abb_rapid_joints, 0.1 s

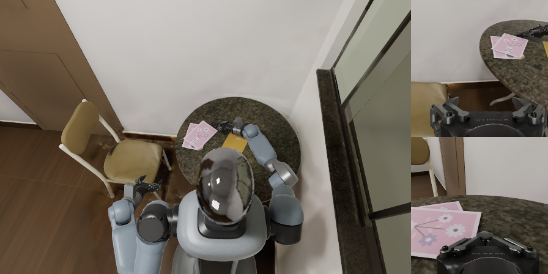R joints -14 76 -15 42 24 -3 -39, 714 21 7, 49 76 -43, 84 -54 1, 0. L joints 107 -80 -72 -133 -16 37 44, 302 327 101, 77 -24 -59, -24 -97 8, 94. Camera -180 35 1252, 54 2 -84, 2 -100 -1
T_ROB_R: MoveAbsJ [-14.2,75.8,-14.8,41.6,23.5,-3.0,-38.7], vmax, fine, tool0;
T_ROB_R: g_MoveTo 0.0;
T_ROB_L: MoveAbsJ [107.5,-79.6,-72.0,-133.3,-16.1,37.1,43.8], vmax, fine, tool0;
T_ROB_L: g_MoveTo 93.7;

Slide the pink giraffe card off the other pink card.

T_ROB_R: MoveAbsJ [-14.4,75.6,-14.7,42.5,23.6,-3.5,-38.6], vmax, fine, tool0;
T_ROB_L: MoveAbsJ [101.8,-75.2,-69.4,-125.9,-24.1,41.0,42.2], vmax, fine, tool0;
T_ROB_L: g_MoveTo 51.6;
